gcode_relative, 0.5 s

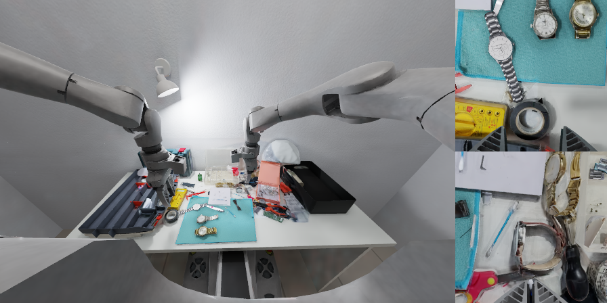R 306 -84 73, 4 0 -100, 100 7 4, 2. L 129 269 139, 0 0 -100, -100 -4 0, 48. Base. Camera -238 24 585, 86 0 -50, 0 -100 0

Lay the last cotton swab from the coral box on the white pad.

T1 G91 G1 X-6.0 Y56.0 Z-1.0 A0.1 B-1.1 C-1.6 S0.0
T2 G91 G1 X0.0 Y0.0 Z0.0 A0.0 B0.0 C0.0 S49.4
